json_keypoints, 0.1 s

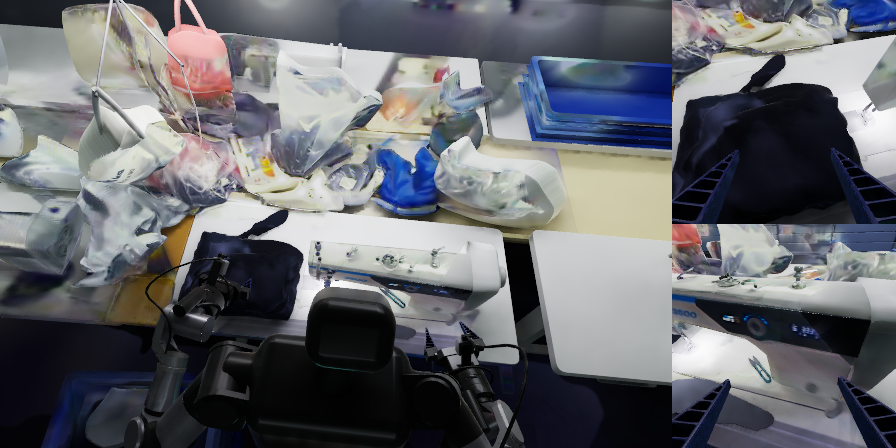R 243 -314 217, 93 27 -27, 28 -96 -1, 103. L 345 325 213, 78 -18 -60, -22 -97 1, 90. Camera -154 -4 1401, 52 3 -86, 9 -100 2
{"right": {"points": [131.4, -346.4, 249.5, 225.6, -255.0, 217.9, 259.5, -373.6, 216.9]}, "left": {"points": [251.7, 347.0, 284.9, 333.2, 271.2, 213.9, 357.7, 378.6, 212.7]}}

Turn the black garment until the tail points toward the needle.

{"left": {"points": [264.0, 334.2, 282.9, 350.6, 281.7, 207.2, 358.6, 361.0, 203.4]}}
